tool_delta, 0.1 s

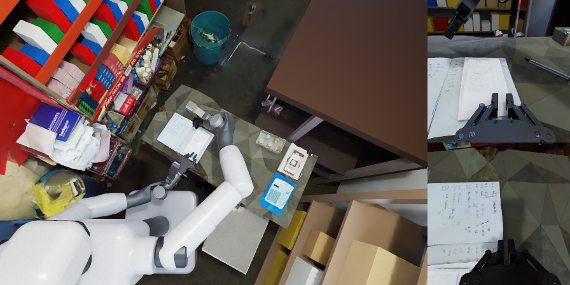R -104 1158 416, -51 78 36, 54 -4 84, 6. L -105 1201 237, 62 15 77, 78 -2 -62, 12. Camera 1225, 0 97 24, 100 0 0

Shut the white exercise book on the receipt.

R517508523498500501499 L476491493501494502499
